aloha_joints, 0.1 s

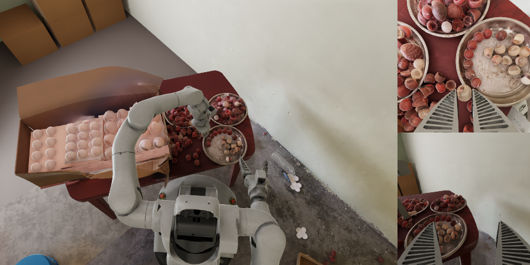R joints -142 5 9 -166 5 -24 6, 360 -268 202, 94 -2 -35, -3 -100 0, 119. L joints -32 14 114 -71 -136 62 29, 541 -7 113, 13 -9 -99, -64 -76 -2, 27. Camera -152 -1 1328, 50 1 -87, 7 -100 2
[-0.551, 0.238, 1.981, -1.247, -2.378, 1.086, 0.500, 0.23, -2.482, 0.086, 0.152, -2.893, 0.088, -0.415, 0.106, 0.99]

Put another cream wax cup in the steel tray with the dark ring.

[-0.498, 0.258, 1.966, -1.298, -2.343, 0.994, 0.480, 0.19, -2.482, 0.086, 0.152, -2.893, 0.088, -0.415, 0.106, 0.99]
